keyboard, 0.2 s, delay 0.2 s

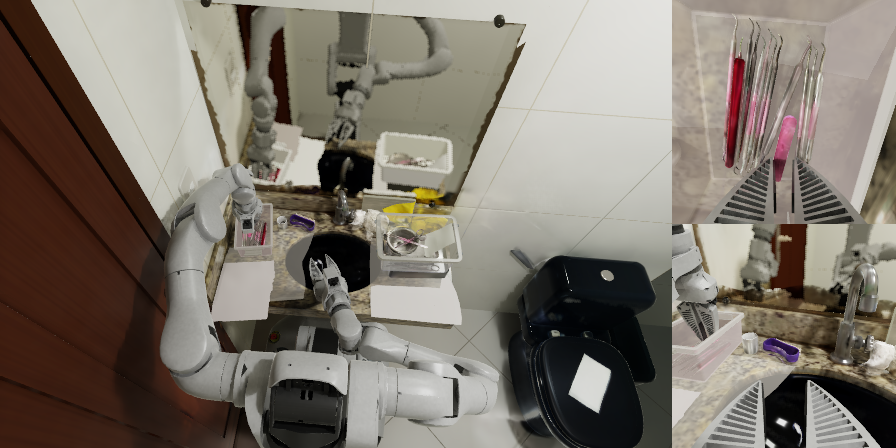R -26 1202 659, -27 37 89, 96 0 29, 41. L -295 1278 862, -10 96 25, -99 -7 -16, 17. Camera 1303, 2 83 56, 100 -2 0

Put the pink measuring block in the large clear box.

R> x1
